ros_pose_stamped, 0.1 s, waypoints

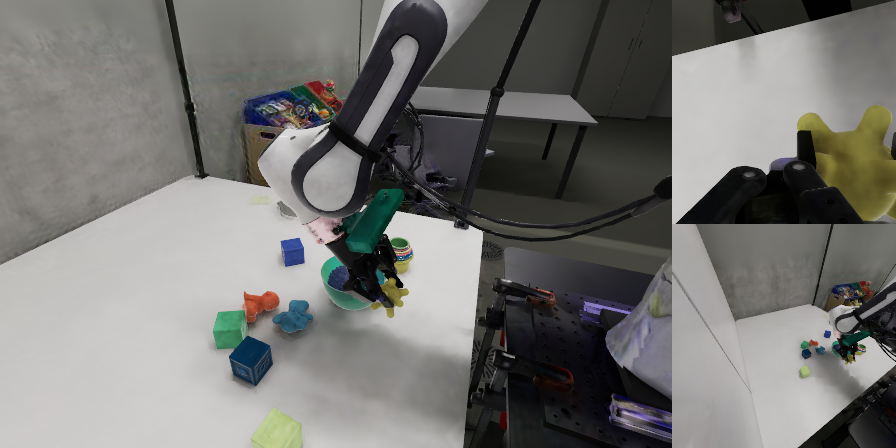R 405 -11 139, -59 -14 -80, 14 95 -27, 44. Camera 318 479 571, 33 -80 -50, -93 -38 0
pose: {position: {x: 0.4046, y: -0.0107, z: 0.1387}, orientation: {x: -0.109, y: -0.942, z: 0.111, w: 0.298}}
gripper: {position: 0.0442}

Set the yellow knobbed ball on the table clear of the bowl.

pose: {position: {x: 0.3851, y: 0.0172, z: 0.0914}, orientation: {x: -0.097, y: -0.940, z: 0.070, w: 0.320}}
gripper: {position: 0.0046}
